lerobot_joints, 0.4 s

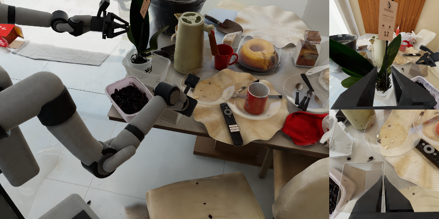R joints -9 15 -3 -103 10 68 -22, 569 -176 76, 54 31 -78, 32 -94 -16, 3. L joints -39 60 -50 -104 61 -6 -5, 576 150 265, 79 -57 -21, -59 -81 0, 34. Camera -87 -751 990, 47 49 -73, 72 -69 0
{"right_j1.pos": -8.8, "right_j2.pos": 15.3, "right_j3.pos": -2.9, "right_j4.pos": -103.2, "right_j5.pos": 9.6, "right_j6.pos": 68.1, "right_j7.pos": -21.8, "right_grip.pos": 4, "left_j1.pos": -39.0, "left_j2.pos": 60.4, "left_j3.pos": -50.4, "left_j4.pos": -103.6, "left_j5.pos": 60.7, "left_j6.pos": -5.8, "left_j7.pos": -5.1, "left_grip.pos": 38}

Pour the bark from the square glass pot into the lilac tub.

{"right_j1.pos": -8.7, "right_j2.pos": 15.4, "right_j3.pos": -3.0, "right_j4.pos": -103.0, "right_j5.pos": 9.9, "right_j6.pos": 67.7, "right_j7.pos": -22.6, "right_grip.pos": 0, "left_j1.pos": -39.5, "left_j2.pos": 60.3, "left_j3.pos": -51.1, "left_j4.pos": -103.3, "left_j5.pos": 61.4, "left_j6.pos": -5.8, "left_j7.pos": -4.8, "left_grip.pos": 39}
